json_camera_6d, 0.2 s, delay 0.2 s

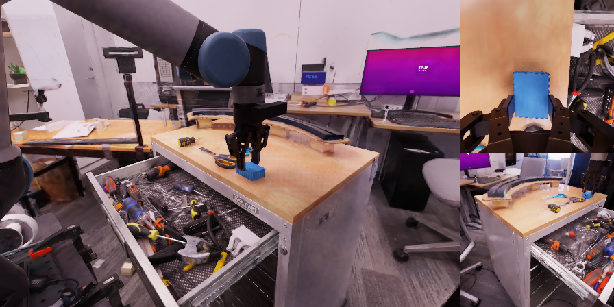R 48 20 596, 3 92 39, -76 28 -59, 42. Camera 294, -3 -92 -39
{"arm": {"position": [0.048, 0.020, 0.596], "rotation": [0.647, 0.278, -0.710, -0.762, 0.275, -0.586], "gripper": 0.042}}

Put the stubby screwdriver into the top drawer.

{"arm": {"position": [0.048, 0.023, 0.598], "rotation": [0.647, 0.278, -0.710, -0.762, 0.276, -0.586], "gripper": 0.058}}
